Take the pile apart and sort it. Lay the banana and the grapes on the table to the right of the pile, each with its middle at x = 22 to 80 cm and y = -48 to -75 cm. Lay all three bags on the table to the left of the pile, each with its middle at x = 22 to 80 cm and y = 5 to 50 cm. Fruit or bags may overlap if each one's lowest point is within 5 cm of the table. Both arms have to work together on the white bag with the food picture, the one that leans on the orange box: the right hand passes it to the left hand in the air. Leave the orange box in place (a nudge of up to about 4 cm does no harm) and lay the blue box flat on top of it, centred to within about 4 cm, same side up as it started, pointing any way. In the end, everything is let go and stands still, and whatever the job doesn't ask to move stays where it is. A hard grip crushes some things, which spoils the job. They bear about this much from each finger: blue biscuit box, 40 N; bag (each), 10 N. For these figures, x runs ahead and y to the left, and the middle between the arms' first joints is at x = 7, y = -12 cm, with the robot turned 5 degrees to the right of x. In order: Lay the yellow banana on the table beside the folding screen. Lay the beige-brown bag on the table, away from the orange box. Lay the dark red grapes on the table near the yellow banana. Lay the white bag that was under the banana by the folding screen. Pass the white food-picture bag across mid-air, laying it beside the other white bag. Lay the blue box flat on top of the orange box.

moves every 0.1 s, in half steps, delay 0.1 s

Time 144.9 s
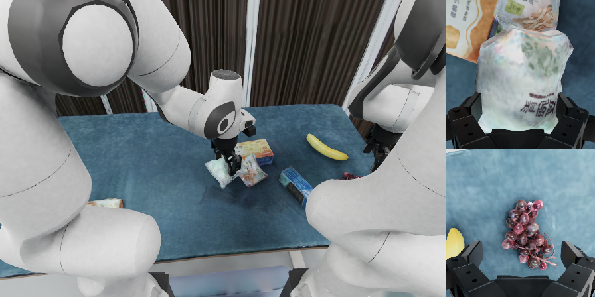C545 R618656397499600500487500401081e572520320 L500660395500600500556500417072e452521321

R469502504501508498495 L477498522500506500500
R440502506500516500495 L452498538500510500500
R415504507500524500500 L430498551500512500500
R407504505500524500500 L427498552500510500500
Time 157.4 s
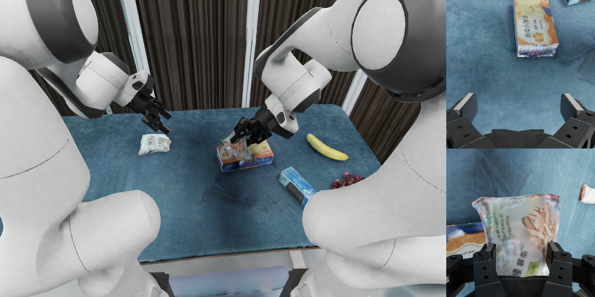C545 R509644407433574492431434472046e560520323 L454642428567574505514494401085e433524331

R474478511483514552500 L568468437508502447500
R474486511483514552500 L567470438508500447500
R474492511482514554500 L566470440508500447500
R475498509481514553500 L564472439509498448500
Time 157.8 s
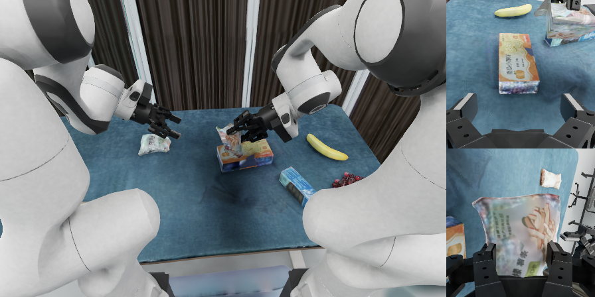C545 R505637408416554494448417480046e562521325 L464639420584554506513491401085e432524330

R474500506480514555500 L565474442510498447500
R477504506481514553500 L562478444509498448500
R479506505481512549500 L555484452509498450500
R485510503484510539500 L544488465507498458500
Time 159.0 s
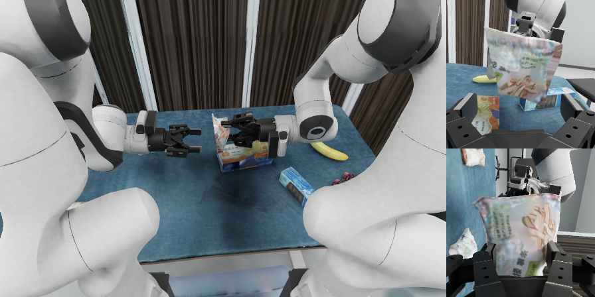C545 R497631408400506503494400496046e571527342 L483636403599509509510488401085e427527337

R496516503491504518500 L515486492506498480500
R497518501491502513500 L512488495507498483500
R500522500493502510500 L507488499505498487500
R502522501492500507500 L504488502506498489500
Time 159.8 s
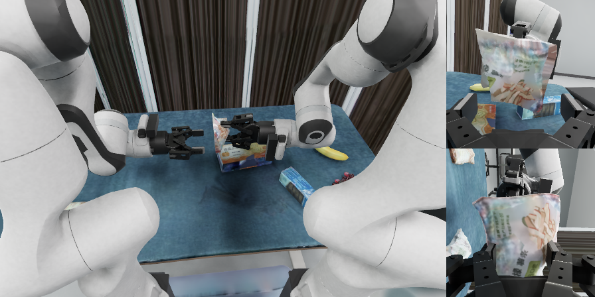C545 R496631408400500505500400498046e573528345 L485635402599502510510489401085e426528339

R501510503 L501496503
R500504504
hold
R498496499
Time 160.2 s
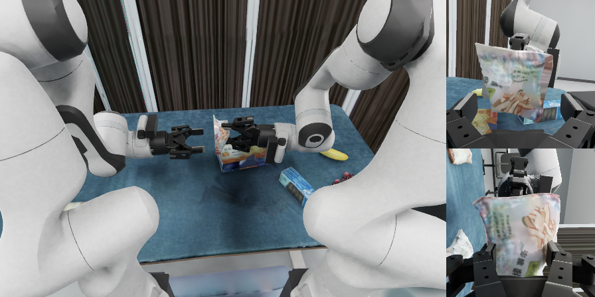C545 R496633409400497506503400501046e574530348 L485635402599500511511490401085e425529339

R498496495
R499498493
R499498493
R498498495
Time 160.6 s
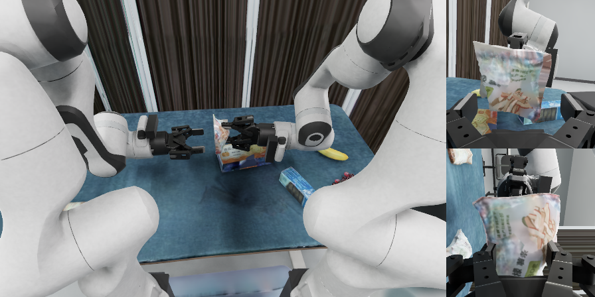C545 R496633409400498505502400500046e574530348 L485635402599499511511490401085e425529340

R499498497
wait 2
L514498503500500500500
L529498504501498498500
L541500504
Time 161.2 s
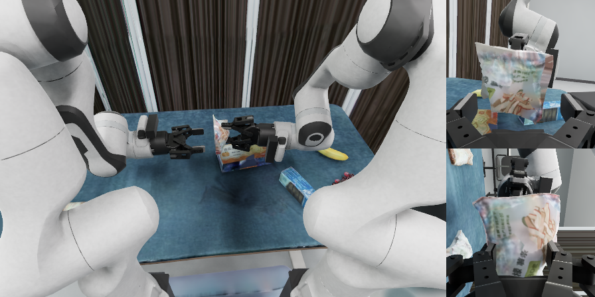C545 R496633409400498504502400500046e574530348 L486634403599499512511490401085e425529340

L547504500
L547508498
L543512496
L529514493
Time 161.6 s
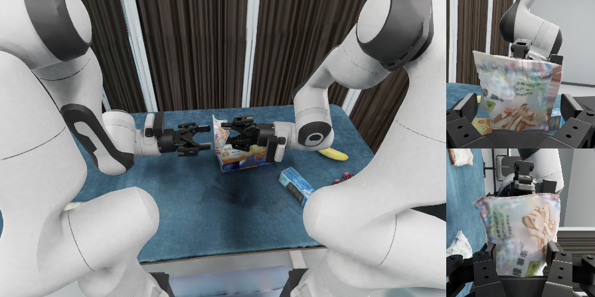C545 R496633409400498504502400499046e574530348 L491633404599497512511490401085e426529340

L524514493
L522514493
L523514494
L520516493
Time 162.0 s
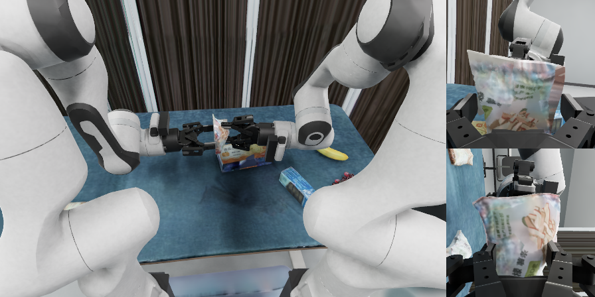C545 R496633409400498504502400499046e574530348 L495633405599497512511490401085e427529341

L522516493
R502502496 L522516493
L523514494
L520514493
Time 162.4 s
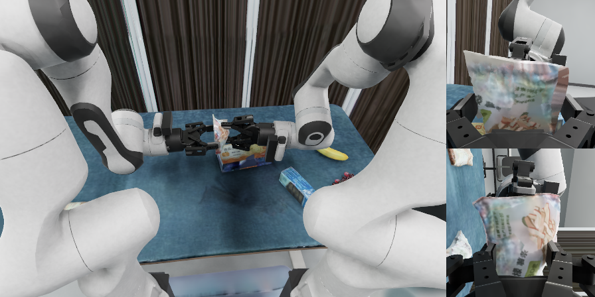C545 R496633409400498504502400500046e574530348 L497633405599497512511490401085e428529341

L515514492
L509514491
L506514492
L506514494
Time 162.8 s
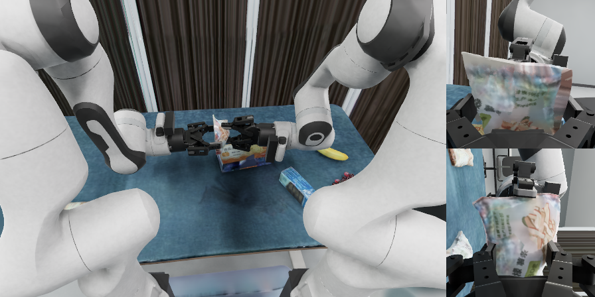C545 R496633408400498504502400500046e574530347 L498633405599497512511490401085e429529341

L506512494
L503508495
L502504496
hold
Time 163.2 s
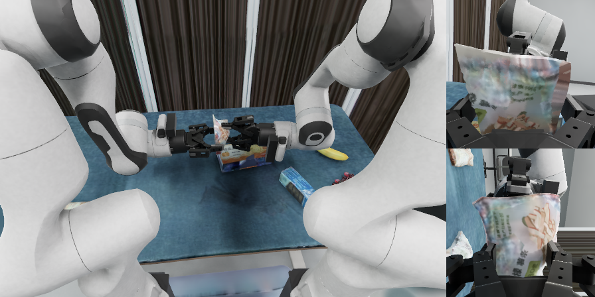C545 R496633408400498504502400500046e574530347 L499634404599499511511490401085e429529341

hold
L496500503
L496500503
hold
hold
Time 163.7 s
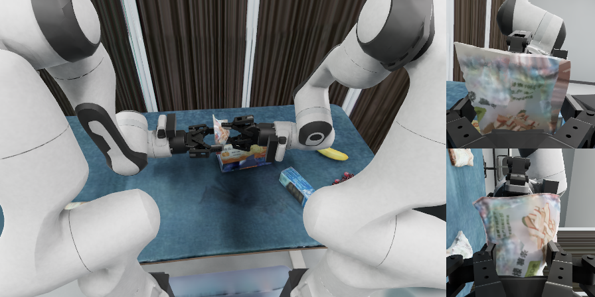C545 R496633408400498504502400500046e574530347 L499635404599499512512490401085e429529341

hold
hold
L500498500501500498478
L500498500501500498478
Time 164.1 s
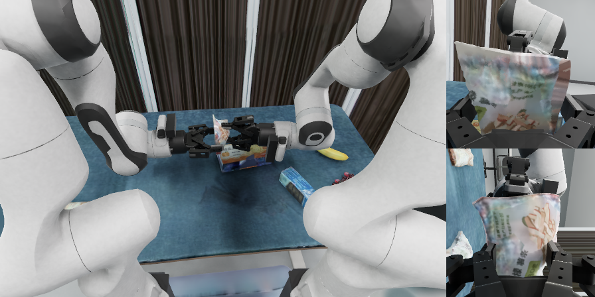C545 R496633408400498504502400500046e574530347 L499635404599499512512490401083e429529341

L500498500501500498480
L500498500501500498494
hold
hold
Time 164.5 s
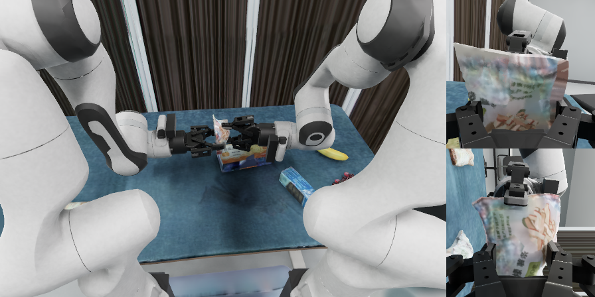C545 R496633408400499504501400500046e574530347 L499635404599499512512491401063e429529341

hold
hold
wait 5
R497500501500500500539
R497500501500500500539
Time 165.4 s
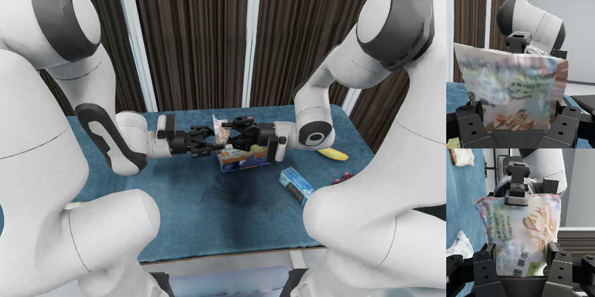C545 R496633408400499504501400500047e574530347 L499635404599498512512491401063e429529342

R497500501500500500538
R499500502500502500526
R501500503500502500513
R503500504
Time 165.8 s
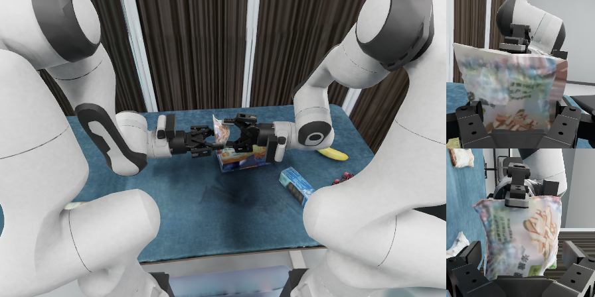C545 R496633408400499504501400500084e574530347 L499634404599498512512491401063e429529342

R503500504
R503500504
hold
hold
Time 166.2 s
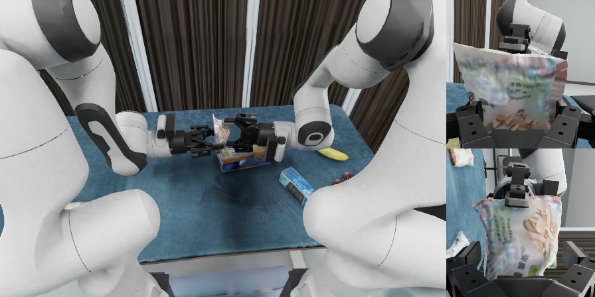C545 R496633408400499504501400500085e574530347 L499634404599498512512491401063e429529342

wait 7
R519500499 L483500498
R535500498 L466502495
R563502493501498498500 L438504494498500504500
R586502487501496494500 L413504490499502506500
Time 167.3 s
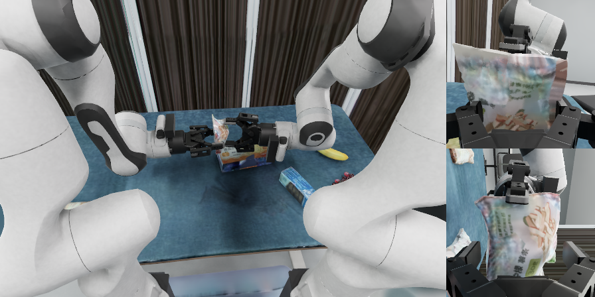C545 R498633409400499506501400500085e574530347 L497635405599498513513491401063e428529341

R594500482501494494500 L403502482498504508500
R590504476504490480487 L404506485496504520500
R580510466506484467487 L411510489493506535500
R569514460507480456487 L419512491490506549500
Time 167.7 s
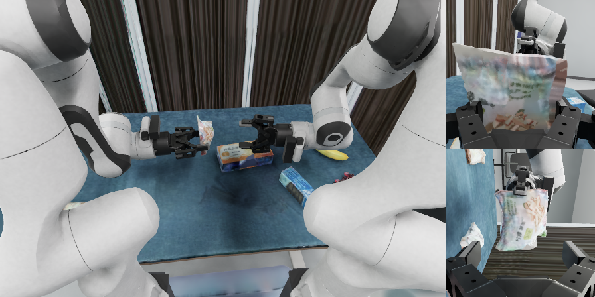C545 R513636408400507505493400498073e576528343 L483638405599504515515492402063e426528339

R564518457509478448500 L425512492489506558500
R562520456509480446500 L425508492489504562500
R563520454510480444500 L424510489489504562500
R565522455510480444500 L425512487488502561500
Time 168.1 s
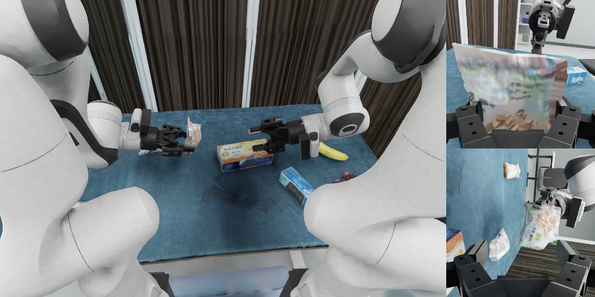C545 R522639404405531498469405492072e572524334 L473641407594530514517492402063e430525332

R565524455509480446500 L426516485488502561500
R565524455509480446500 L427520484488502561500
R564524457509480446500 L427520484488502561500
R564526457509480446500 L426518485489500562500
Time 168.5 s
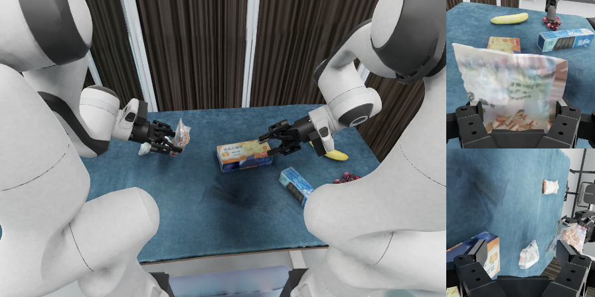C545 R532643399417556493446417484072e567520323 L462645408583555512519493402063e434522325

R561524458510480444500 L425518487489500562500
R558524459510480444500 L425516487489500562500
R558524459510478444500 L427516488489498562500
R558522459510478444500 L426516490491498563500
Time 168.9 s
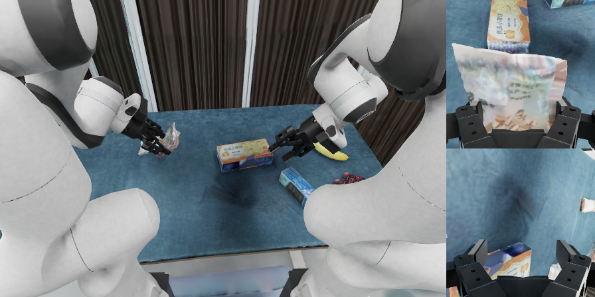C545 R541647395433574491430433476072e562519315 L453649409567574509520494402063e437521321

R560522460510478444500 L425516492491498563500
R560522460510480444500 L423514491492498562500
R560522460510480444500 L422514492492498562500
R562522461510480444500 L422512492494496562500
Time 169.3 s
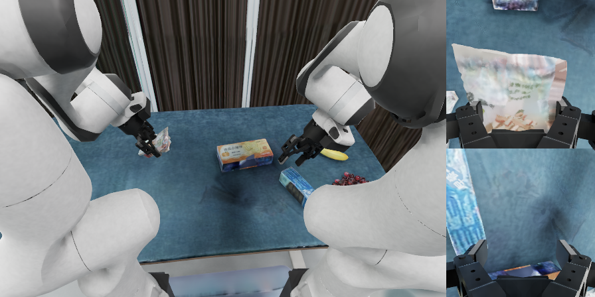C545 R551651390456589490417455467072e556519307 L443653410544590505521495402063e439520320

R562520461510480444500 L421512494495496561500
R560522464509480446500 L426532494497496557500
R559524466509480448500 L429552496497496553500
R546520473507484458500 L443554497499496540500
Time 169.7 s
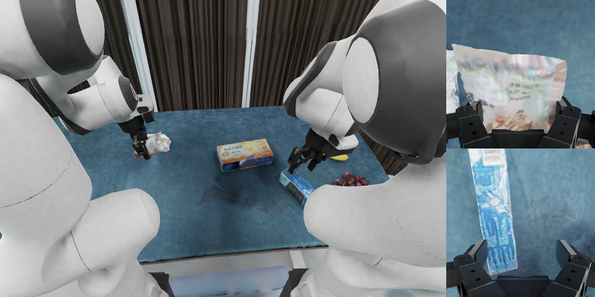C545 R560655386481598493411480459072e551520300 L433657410516599502523498403063e439520321

R535534480504486471500 L460564499499498527500
R527542487502490479500 L474564502500498516500
R522550493500490484500 L480560503502498510500
R514552496498492487500 L482552504502498508500
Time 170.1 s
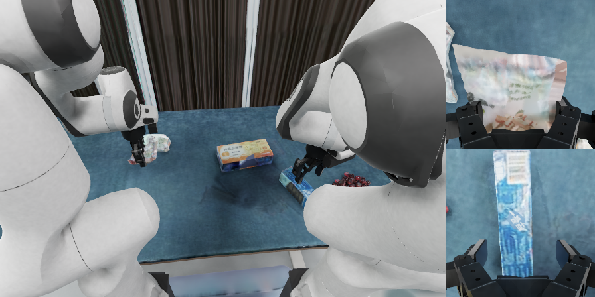C545 R567660382499600497411497455072e547521298 L428667409503600500523499403063e435523328

R503550499495492493500 L482542504502498508500
R494544503495492497500 L479528505502498508500
R490540506495494502500 L483520507503498506500
R486538509495494502500 L486514509504498505500
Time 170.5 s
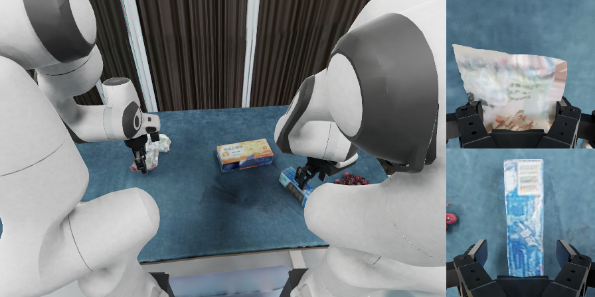C545 R569664381503600498411502454072e548521302 L427674409502600499523499403063e431525333

R486536509495494502500 L487512511504498505500
R485538508494494503500 L487514511504498505500
R483538507494494503500 L488516510503498506500
R483536507495494504500 L490514510503498506500
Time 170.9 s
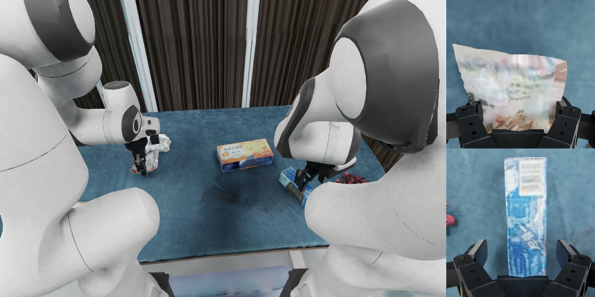C545 R569667381504600497411503454072e550520306 L427676408502600499523499403063e430526335

R483530507495494504500 L492508511504498505500
R483524507495494504500 L492502514504498505500
R485518508495494504500 L492498514504498505500
R484516509495494504500 L493496512504498505500
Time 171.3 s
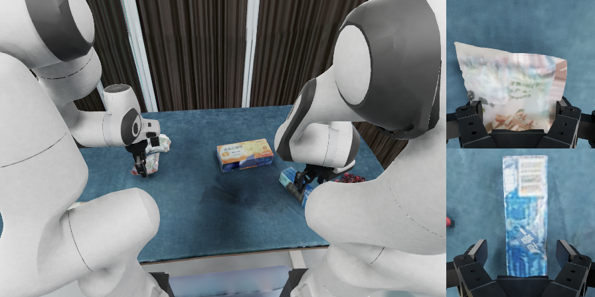C545 R569669381504600497411502454072e551520309 L427678408502600499524499403063e429527337

R484514509496494503500 L493494512504498505500
R484514509496494503500 L494496511
R484514509495496504500 L496496507
R485512508495498504500 L496498503
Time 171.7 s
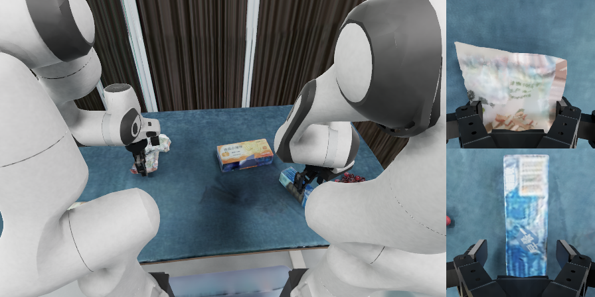C545 R569669381505600497412502452072e552520310 L426677410500600501525501403063e429527337

R489510508
R495506504
R499502502
hold
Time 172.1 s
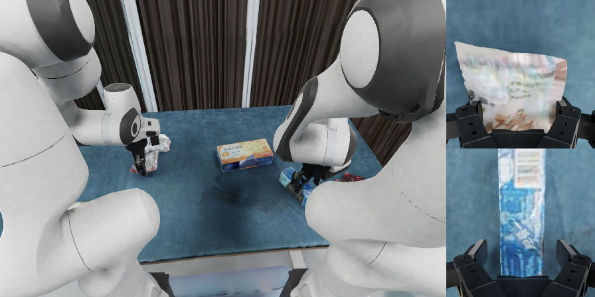C545 R567671382502600495412500452072e554520314 L425677410500600501525501403063e429527337

R502496496
R504496497
R504496497
R504496497
R504496497
R504496497
R504496497
R504496497
R503504495 L501500498500500500522
R502514492 L501500498500500500522
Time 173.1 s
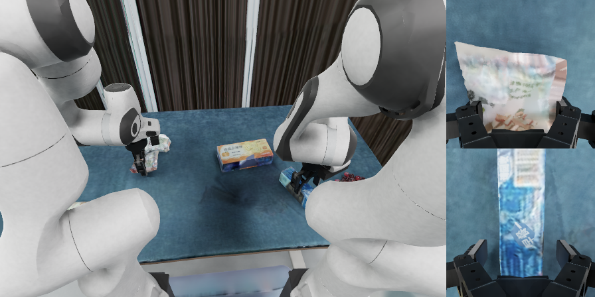C545 R567671382502600495413499452072e555520314 L425677410500600501525501403065e429527337

R502524492 L501500498500500500521
R502532492 L501500498500500500509
R499530493 L501486498
R495526497499502506500 L501470498
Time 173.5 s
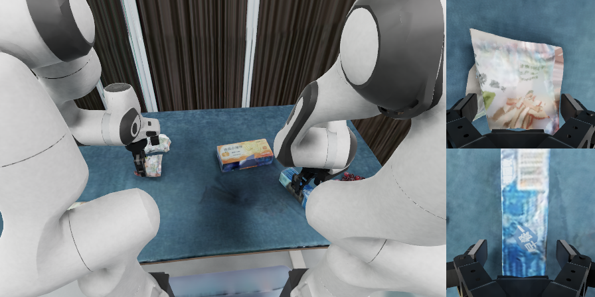C545 R568672382506600496413503451072e555520315 L425677410500600501525501403085e429527337

R492522498498502508500 L501440498
R491518500498502508500 L501412498
R491516500499500506500 L501408494
R491514500497500505500 L499396493
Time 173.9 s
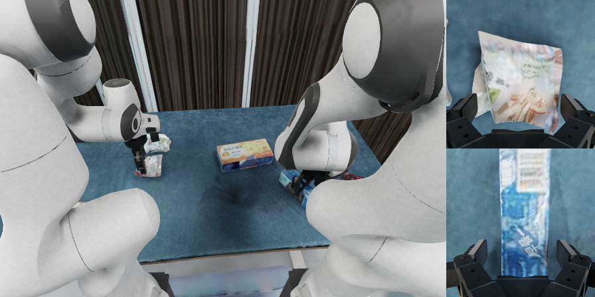C545 R568674382505600496413503452072e556520317 L426672411500600501526501403085e431525333

R494512499497500505500 L498392490
R496510500 L500408487
R496506503 L502420488
R497500505 L504432488
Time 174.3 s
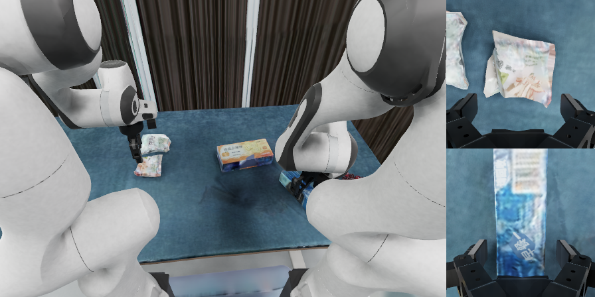C545 R567675381503600495412500452072e558520319 L425659411498600502526502403085e438521323

R499498506500500500471 L507454490497504496500
R500496504500500500471 L509470491498504495500
R502496501500500500471 L511482492498504495500
R503498499500500500486 L513488493497504494500
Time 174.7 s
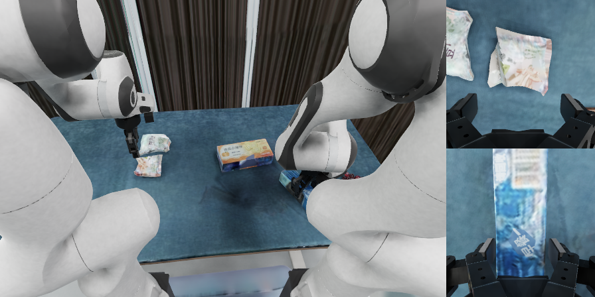C545 R567676382502600495412500452050e559520320 L424653411497600502526503403085e441520318

R502496496 L513490493497504494500
R502496496 L513490493497504494500
R502496496 L511488497498502495500
R502496496 L504490497
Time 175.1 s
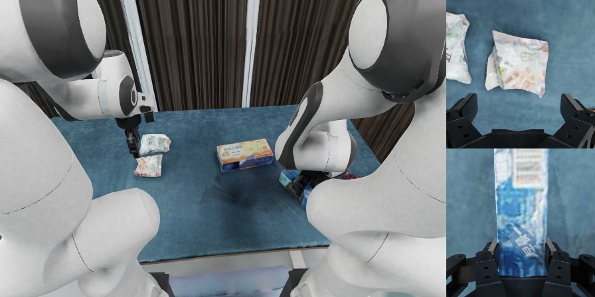C545 R567676382502600496412500452042e559520320 L425653410499600501525501403085e441520317

R502496496 L498492499
R502496496 L496496498
R502496496
R500484496
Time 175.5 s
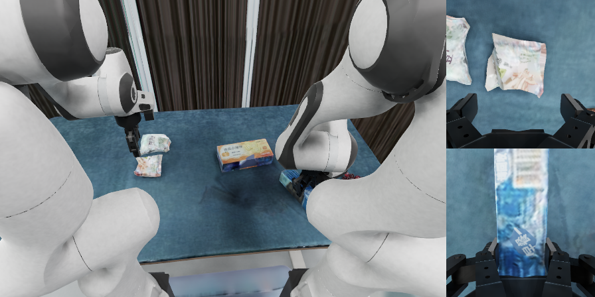C545 R567676382502600496412500452042e559520320 L426652410499600501524501403085e442520316

R499472497
R499450497
R504428502
R507434504504498493500
